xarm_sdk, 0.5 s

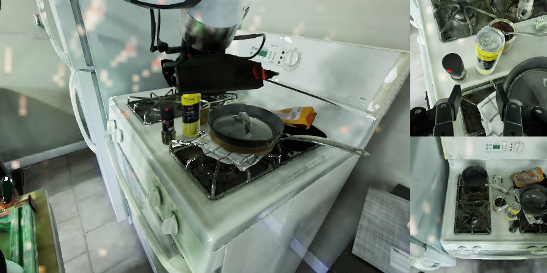R 488 13 184, 24 59 -77, 93 -37 1, 48. Camera 231 -365 341, 53 66 -53, 79 -61 4
arm.set_servo_cartesian([488.2, 13.1, 184.4, 179.5, -39.6, 68.6])
arm.set_gripper_position(458)

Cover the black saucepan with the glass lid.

arm.set_servo_cartesian([555.5, -34.0, 178.2, 180.5, -29.5, 63.8])
